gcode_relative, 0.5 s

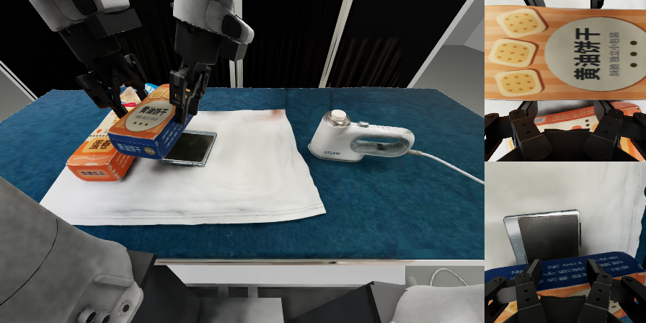R 312 173 119, -21 28 -94, -97 5 23, 53. L 317 292 117, -4 -24 -97, -100 5 3, 67. Camera -23 12 331, 69 9 -72, 13 -99 0

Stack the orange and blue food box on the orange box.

T1 G91 G1 X-2.8 Y63.1 Z7.2 A2.3 B0.3 C4.2 S53.5
T2 G91 G1 X-11.5 Y62.9 Z7.7 A-0.2 B-0.2 C5.1 S67.2
